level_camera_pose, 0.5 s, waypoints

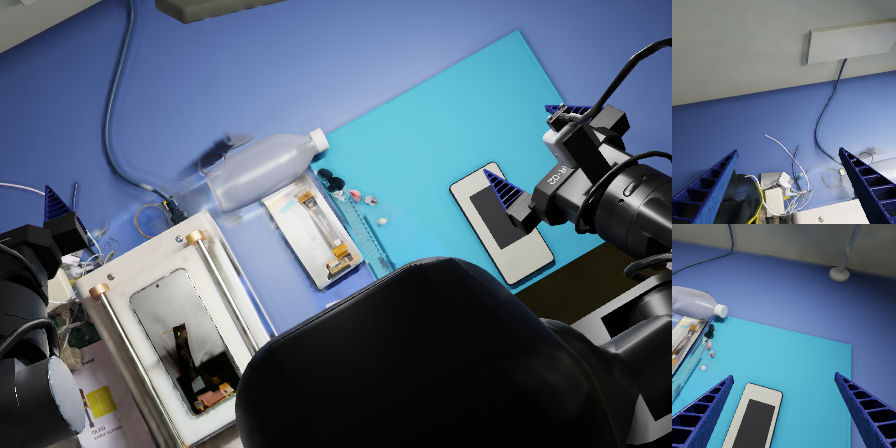R 214 1018 261, -57 58 58, 70 -3 72, 103. L -344 907 161, -27 60 76, 94 -1 34, 103. Camera 1163, 0 99 16, 100 0 0
R553754315443558558570497572103 L414727290473560576594499534103

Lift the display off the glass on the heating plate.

L423729284476575562592498538088
